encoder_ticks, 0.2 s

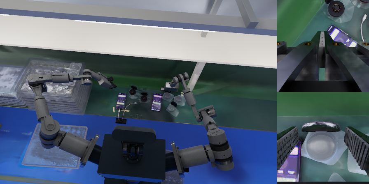R joints -51 85 84 -89 19 103 29, 580 -233 56, 32 -1 -95, -1 -100 1, 66. L joints 11 46 -12 -104 -78 49 -23, 526 207 146, 29 -41 -87, -82 -57 0, 0. Camera -178 -18 1249, 52 3 -85, 9 -100 2
1467,3014,2999,1034,2269,3216,2380,66,2172,2570,1917,860,1165,2611,1791,0

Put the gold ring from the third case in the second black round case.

1501,3014,3004,995,2277,3288,2398,63,2172,2570,1917,860,1165,2611,1791,0
